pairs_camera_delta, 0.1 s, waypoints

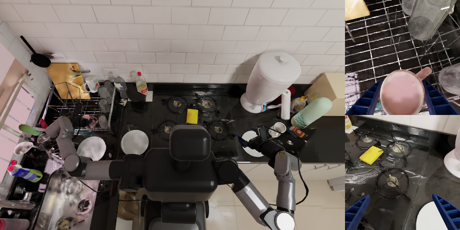R 437 111 1127, -35 -39 86, 91 -35 21, 102. L -586 30 1298, 11 -12 99, 98 20 -9, 63. Camera 1271, 2 -48 -88

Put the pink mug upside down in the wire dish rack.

L: position x=+0 y=+0 z=+0 rotation rx=-0.1 ry=+0.1 rz=-0.1 grip=+17
